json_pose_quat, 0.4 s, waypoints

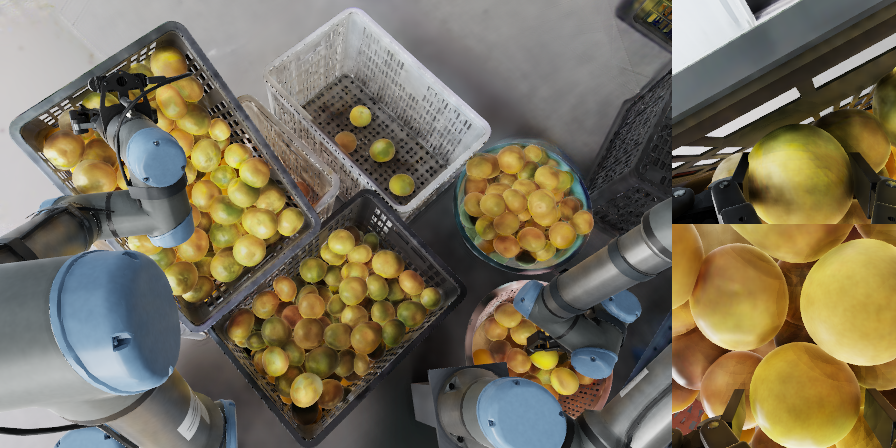R 81 -613 98, -29 14 -95, -32 -95 -4, 80. L 605 346 529, 66 51 -56, 33 -86 -39, 64. Camera 93 5 1332, 30 -9 -95, -10 -99 6
{"right": {"position": [0.081, -0.613, 0.098], "rotation": [0.046, -0.974, 0.155, 0.155], "gripper": 0.080}, "left": {"position": [0.605, 0.346, 0.529], "rotation": [0.256, -0.880, -0.073, -0.394], "gripper": 0.064}}

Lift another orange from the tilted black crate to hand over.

{"right": {"position": [0.081, -0.615, 0.115], "rotation": [0.045, -0.975, 0.155, 0.154], "gripper": 0.081}, "left": {"position": [0.581, 0.327, 0.552], "rotation": [0.255, -0.880, -0.073, -0.394], "gripper": 0.024}}
